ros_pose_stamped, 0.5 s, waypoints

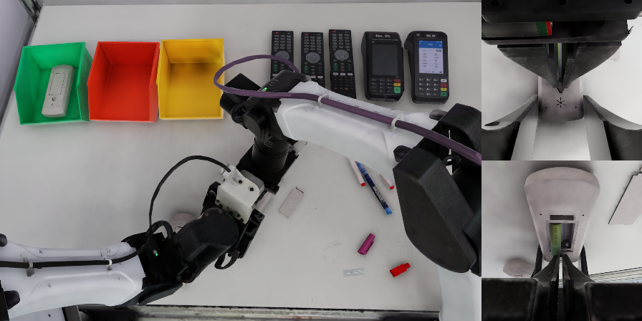R 230 15 39, -15 11 -98, -55 -84 -2, 3. L 202 34 19, 68 -47 -57, -57 -82 -1, 49. Camera 1 3 703, 42 4 -91, 2 -100 -4
right_pose: {position: {x: 0.2300, y: 0.0149, z: 0.0386}, orientation: {x: -0.954, y: 0.284, z: 0.086, w: 0.034}}
right_gripper: {position: 0.0032}
left_pose: {position: {x: 0.2022, y: 0.0336, z: 0.0192}, orientation: {x: 0.843, y: -0.268, z: 0.446, w: 0.136}}
left_gripper: {position: 0.0486}

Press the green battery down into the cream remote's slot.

right_pose: {position: {x: 0.2419, y: 0.0107, z: 0.0298}, orientation: {x: -0.954, y: 0.289, z: 0.073, w: 0.034}}
right_gripper: {position: 0.0027}
left_pose: {position: {x: 0.2020, y: 0.0337, z: 0.0191}, orientation: {x: 0.843, y: -0.268, z: 0.446, w: 0.137}}
left_gripper: {position: 0.0303}
